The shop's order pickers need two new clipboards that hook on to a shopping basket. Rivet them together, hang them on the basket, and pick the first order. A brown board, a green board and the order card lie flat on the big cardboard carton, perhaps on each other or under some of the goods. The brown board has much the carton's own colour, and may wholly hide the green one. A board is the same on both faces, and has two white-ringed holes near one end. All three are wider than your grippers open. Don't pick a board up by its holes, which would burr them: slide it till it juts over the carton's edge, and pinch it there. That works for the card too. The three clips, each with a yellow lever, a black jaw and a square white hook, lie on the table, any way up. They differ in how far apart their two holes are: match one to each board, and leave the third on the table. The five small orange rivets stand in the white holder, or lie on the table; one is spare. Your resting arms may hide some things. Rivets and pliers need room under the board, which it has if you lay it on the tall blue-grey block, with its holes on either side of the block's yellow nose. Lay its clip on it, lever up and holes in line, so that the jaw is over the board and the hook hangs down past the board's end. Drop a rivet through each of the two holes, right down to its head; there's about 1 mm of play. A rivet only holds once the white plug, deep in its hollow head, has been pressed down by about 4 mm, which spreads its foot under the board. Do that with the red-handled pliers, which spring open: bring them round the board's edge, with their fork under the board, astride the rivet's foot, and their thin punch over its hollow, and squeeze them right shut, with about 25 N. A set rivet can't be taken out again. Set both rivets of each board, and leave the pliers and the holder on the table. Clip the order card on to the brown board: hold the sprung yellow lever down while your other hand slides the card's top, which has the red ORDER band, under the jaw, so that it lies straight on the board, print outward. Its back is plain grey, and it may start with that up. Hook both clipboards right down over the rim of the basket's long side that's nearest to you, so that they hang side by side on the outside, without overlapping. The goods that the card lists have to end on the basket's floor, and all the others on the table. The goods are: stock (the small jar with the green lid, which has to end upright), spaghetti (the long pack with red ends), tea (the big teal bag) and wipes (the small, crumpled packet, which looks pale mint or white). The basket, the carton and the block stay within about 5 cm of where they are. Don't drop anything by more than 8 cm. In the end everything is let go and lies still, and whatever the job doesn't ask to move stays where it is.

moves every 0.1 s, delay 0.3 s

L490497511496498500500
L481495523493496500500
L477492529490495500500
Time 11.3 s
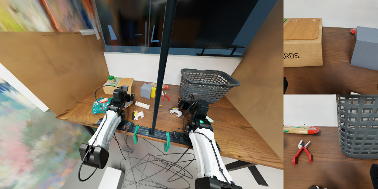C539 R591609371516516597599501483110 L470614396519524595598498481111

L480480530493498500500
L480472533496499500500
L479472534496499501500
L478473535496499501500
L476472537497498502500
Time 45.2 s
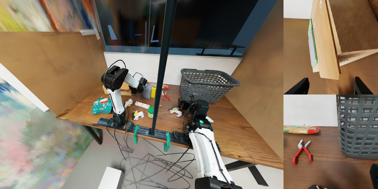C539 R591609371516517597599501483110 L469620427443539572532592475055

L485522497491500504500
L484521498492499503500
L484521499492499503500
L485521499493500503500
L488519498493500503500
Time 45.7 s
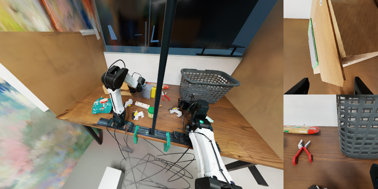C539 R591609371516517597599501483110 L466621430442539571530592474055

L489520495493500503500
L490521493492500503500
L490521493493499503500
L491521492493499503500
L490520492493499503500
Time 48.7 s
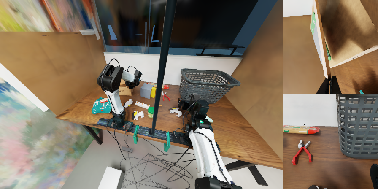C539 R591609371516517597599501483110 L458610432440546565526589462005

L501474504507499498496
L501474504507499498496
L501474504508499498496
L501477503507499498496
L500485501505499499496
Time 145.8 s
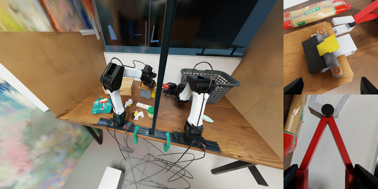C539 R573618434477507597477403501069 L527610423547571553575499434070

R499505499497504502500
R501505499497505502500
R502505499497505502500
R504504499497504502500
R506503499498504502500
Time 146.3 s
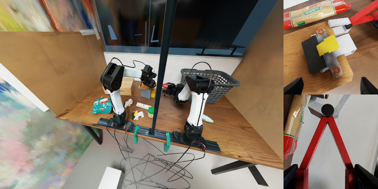C539 R570618434478507597477403502069 L527610423547571553575499434070

R505502499498503502500
R505501499498503502500
R504501499
R503499499
R502497499
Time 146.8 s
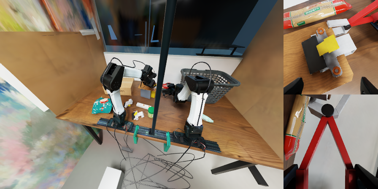C539 R570619434480509598478403504069 L527610423547571553575499434070

R501497499
R500497498
R500497498
R500498499
hold
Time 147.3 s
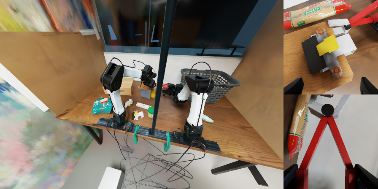C539 R571620434482510598479402506069 L527610423547571553575499434070

R500501498
hold
R500501499
R500502499
hold
hold
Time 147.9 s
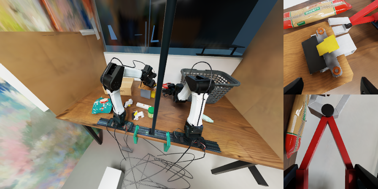C539 R571619434482509598479402505069 L527610423547571553575499434070

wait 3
R497500501
R494500502501499499500
R491499503
R489499504
R489498506
R492498507
R495499508
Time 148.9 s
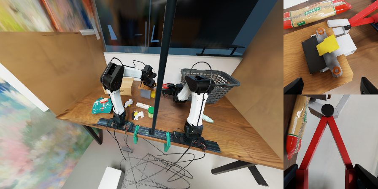C539 R570619434481510598479402506069 L527610423547571553575499434070

R497498508
R496498508
R496498508
R496498508
R496498508
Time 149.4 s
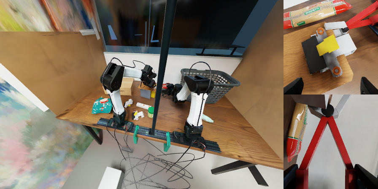C539 R568619434481510598479402506069 L527610423547571553575499434070

R497500506
R498502503
R500502502
R500502501
hold
hold
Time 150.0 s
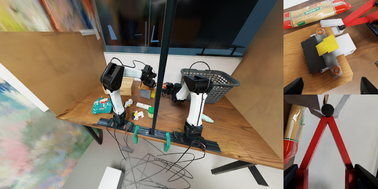C539 R567618435481508598479402504069 L527610423547571553575499434070

hold
R500500500500501500489
R500500500500501500489
R501500500500500500494
R501500500
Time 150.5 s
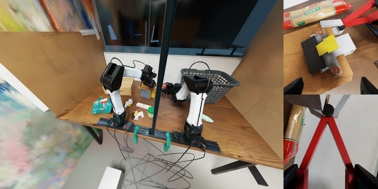C539 R567619436481509598478402505066 L527610423547571553575499434070

hold
hold
R501500499500500500489
R501500500500500500489
R501500500500500500494
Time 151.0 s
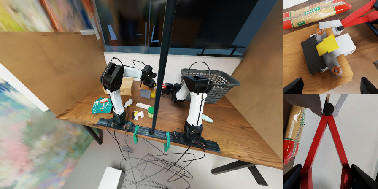C539 R567619436481509598478402505060 L527610423547571553575499434070

hold
hold
hold
R500500499500500500489
R500500499500500500489
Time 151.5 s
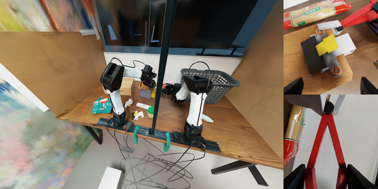C539 R567619436481509598478403505051 L527610423547571553575499434070

R500500500500500500494
R500500500500500500495
R500500499500500500495
hold
R500500499500500500484
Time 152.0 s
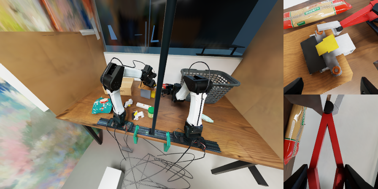C539 R567619436481509598478403505045 L527610423547571553575499434070

hold
R500500500500500500490
R500500500500500500493
R500500500500500500493
R500500500500500500493
hold
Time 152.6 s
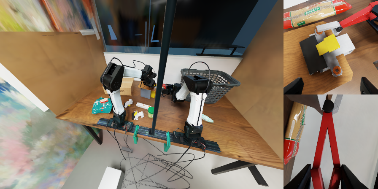C539 R567619436482509598478403505037 L527610423547571553575499434070

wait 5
R500500499500500500514
R500500500500500500509
hold
hold
hold
hold
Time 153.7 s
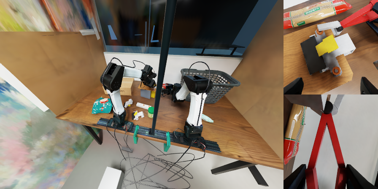C539 R567619436482509598478403505048 L527610423547571553575499434070

hold
R500500500500500500511
R500500499500500500511
R500500500500500500505
hold
hold
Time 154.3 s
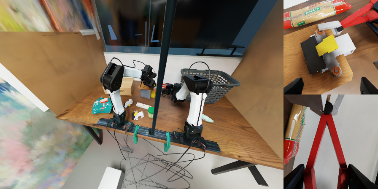C539 R567619436482509598478403505056 L527610423547571553575499434070

hold
R500500499500500500509
R500500500500500500509
hold
hold
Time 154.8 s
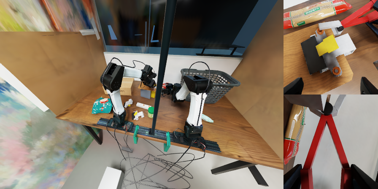C539 R567619436482509598478403505062 L527610423547571553575499434070

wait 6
R506500498
R512500496500501500500
R517500495499502500500
R518501494
R513499494
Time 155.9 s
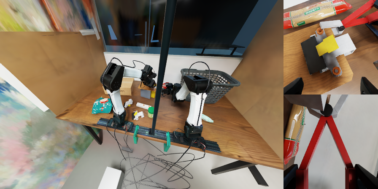C539 R567619436482509598478403505069 L527610423547571553575499434070

R510498493
R509497493
R510495493
R510493494
R508493494
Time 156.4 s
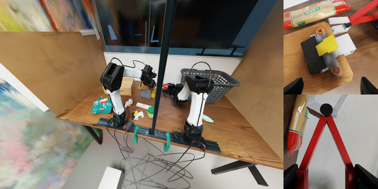C539 R573621435484511598478403507069 L527610423547571553575499434070

R505493494
R504493493502497499500
R503492494502497499500
R503492495502498499500
R501492495
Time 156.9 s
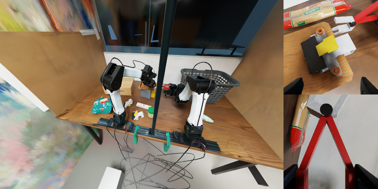C539 R576621434484511598479403508069 L527610423547571553575499434070

R501493495
R501493496
R502493496
R502494497
R501496498
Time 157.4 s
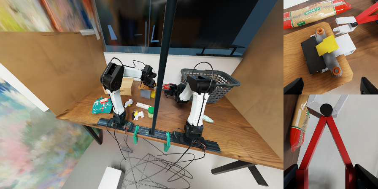C539 R576621433482511598479403507069 L527610423547571553575499434070

hold
hold
hold
hold
R515501496500502500500
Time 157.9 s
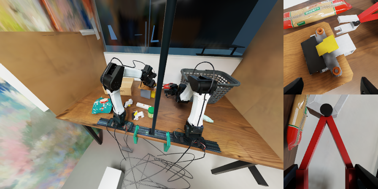C539 R576619432482509598478403505069 L527610423547571553575499434070

R529502492500503500500
R540502489499505500500
R526501493
R508501490499497501500
R496505486498493501500
R494505481498494501500
R493503481500496501500
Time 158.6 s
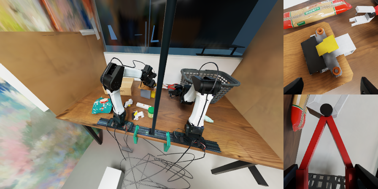C539 R588619429487509599478403507069 L527610423547571553575499434070

R492500482
R493502482
R492503482
R491502482
R489503483
